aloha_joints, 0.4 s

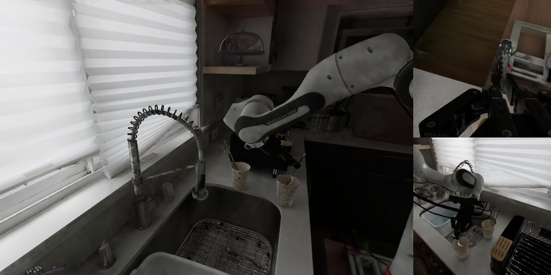R joints -20 3 2 -116 -30 76 -34, 312 -245 182, -75 -27 -60, -34 94 0, 9. Camera 329 527 558, 40 -84 -36, -90 -43 0
[-0.352, 0.047, 0.043, -2.023, -0.518, 1.322, -0.589, 0.11]

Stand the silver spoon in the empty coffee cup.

[-0.356, 0.085, 0.040, -2.079, -0.495, 1.416, -0.533, 0.00]
